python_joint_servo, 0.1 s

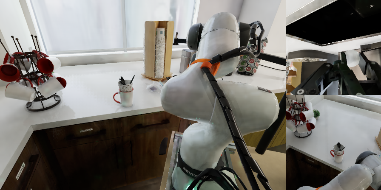R joints -92 55 -2 -92 -3 204 4, -48 -854 373, -5 -83 -55, 100 -7 1, 28. Camera 65 347 802, 28 -83 -48, -95 -31 0
arm.servo_j([-1.611, 0.959, -0.032, -1.611, -0.053, 3.559, 0.075])
arm.gripper.move(0.028)

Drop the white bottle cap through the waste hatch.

arm.servo_j([-1.609, 0.962, -0.038, -1.606, -0.067, 3.561, 0.085])
arm.gripper.move(0.000)
